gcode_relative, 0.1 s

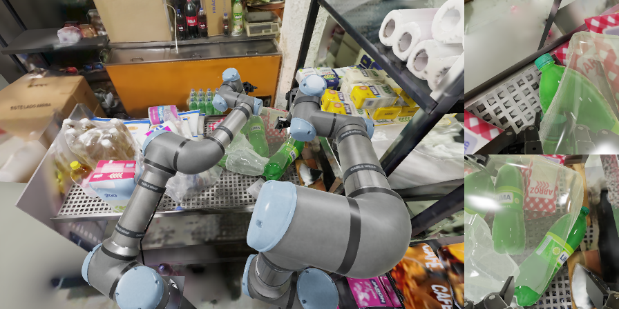R 584 -253 272, 35 0 -94, 0 -100 0, 88. L 882 -84 106, 18 -29 -94, -49 -86 17, 32. Camera -120 -25 940, 65 2 -76, 1 -100 -2

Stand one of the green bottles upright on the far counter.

T2 G91 G1 X-1.1 Y0.7 Z5.4 A-0.1 B-0.7 C-0.3 S0.0
